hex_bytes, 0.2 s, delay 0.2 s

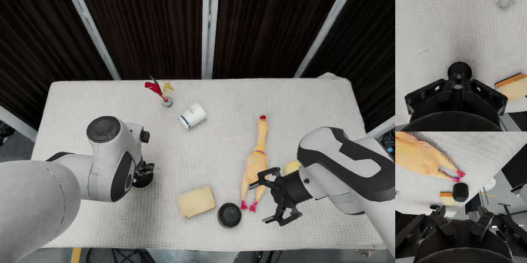R 167 752 115, -67 71 -23, 32 0 -95, 85. L -194 821 228, 0 100 0, 99 0 -17, 13. Camera 885, 0 91 41, 100 0 0

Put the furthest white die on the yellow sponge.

80080080080080080000079D96B8217FD7F8800FFB
